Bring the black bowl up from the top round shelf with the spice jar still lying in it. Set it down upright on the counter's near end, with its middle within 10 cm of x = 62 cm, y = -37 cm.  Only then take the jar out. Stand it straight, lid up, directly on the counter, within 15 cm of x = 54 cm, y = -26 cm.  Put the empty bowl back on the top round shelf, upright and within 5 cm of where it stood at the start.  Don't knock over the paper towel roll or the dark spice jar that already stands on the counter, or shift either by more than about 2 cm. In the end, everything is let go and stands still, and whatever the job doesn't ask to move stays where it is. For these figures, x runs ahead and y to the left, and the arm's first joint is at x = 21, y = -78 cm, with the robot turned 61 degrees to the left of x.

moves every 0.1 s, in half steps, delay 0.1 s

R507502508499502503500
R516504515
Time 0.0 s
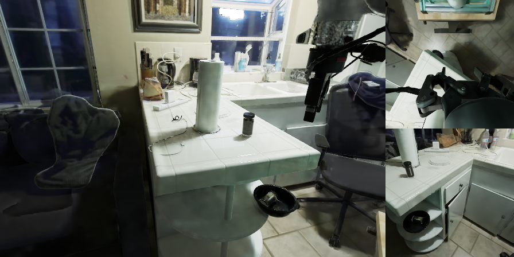C522 R579544375500600502439501421087e672465300

R539510541495506510500
R560516565493510515500
R586522590489514521500
R599526602486516524500
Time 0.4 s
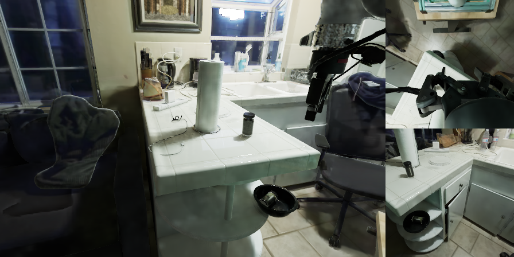C522 R585546383495600498434496425087e674466301

R605528606484516527500
R603528607485516529500
R599530606486516531500
R594532610485516529500
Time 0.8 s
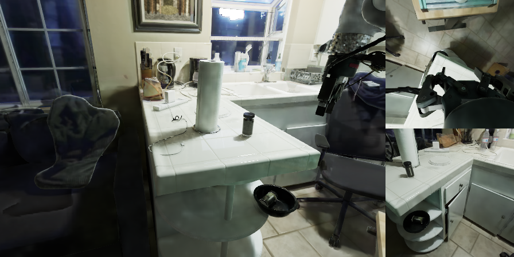C522 R603550399481598492429481432087e676466303

R593534615482516528500
R594532621482516528500
R593540626482518528500
R596550627482520526500
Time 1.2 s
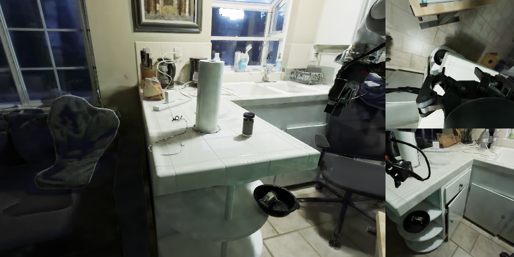C522 R618555413464592487427463442087e673464311

R594568621482520526494
R589584614480520527494
R579604599478518527490
R573620588477516525494
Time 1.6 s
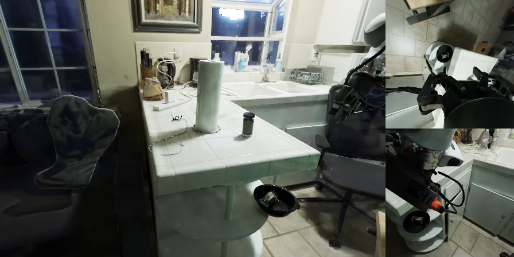C522 R630564426447583486428447455080e665463325

R561640573479516523488
R554658561480514520493
R545672541480514520487
R535676526479514523492
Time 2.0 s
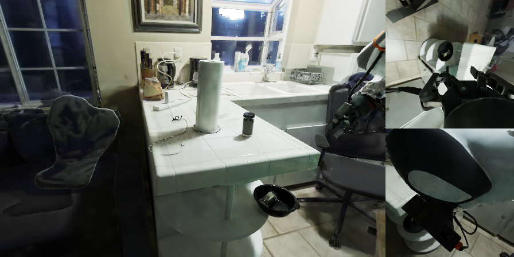C522 R639585434431571486434431471066e646470353

R524674514480514527486
R521668511481514528492
R508662510485514529488
R495658510487514528493
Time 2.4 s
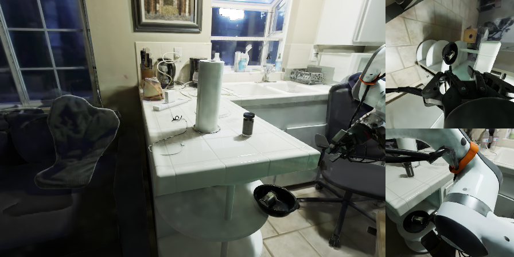C522 R642607434423562486440422484051e640483373

R469650507489510523492
R445644507490506521500
R428620507495502515500
R420602508498500511500
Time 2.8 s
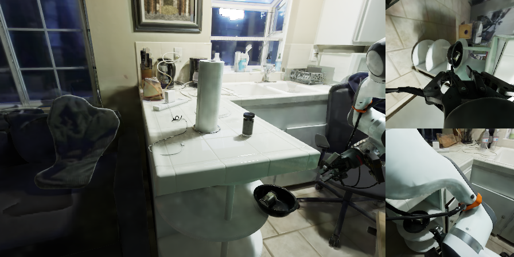C522 R635632432416552488448415494042e642501387

R436572511500500506500
R456550514
R480528516
R495514517
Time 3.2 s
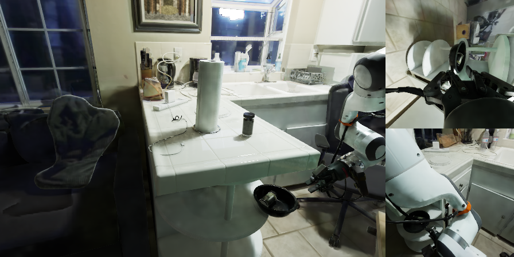C522 R627641431414549486451413495042e639508391

R502508516
R504506516
R502506512
R503506508
